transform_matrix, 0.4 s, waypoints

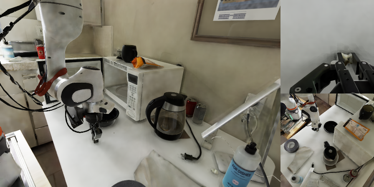R 335 8 14, 0 0 -100, 24 97 0, 20. Camera 69 -478 483, 70 60 -39, 67 -74 7
matrix: -0.972 0.236 0.000 0.335 0.236 0.972 0.003 0.008 0.001 0.003 -1.000 0.014; gripper: 0.020

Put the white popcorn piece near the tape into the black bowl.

matrix: -0.974 0.228 -0.012 0.334 0.228 0.974 0.002 0.008 0.012 -0.001 -1.000 0.016; gripper: 0.019
